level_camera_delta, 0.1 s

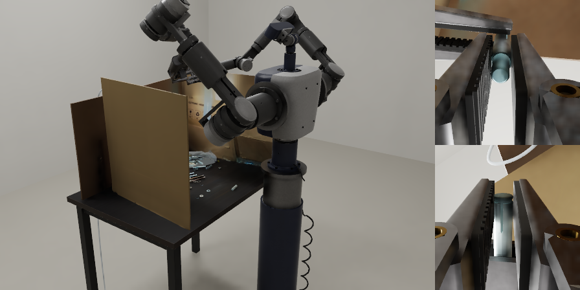R -199 384 1939, -91 18 -38, 35 84 -43, 10. L -195 361 1898, -27 53 80, -86 25 -45, 10. Camera 870, 0 34 94, 100 0 0

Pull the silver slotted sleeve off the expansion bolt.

R500502504500502498495 L504492488500500500490
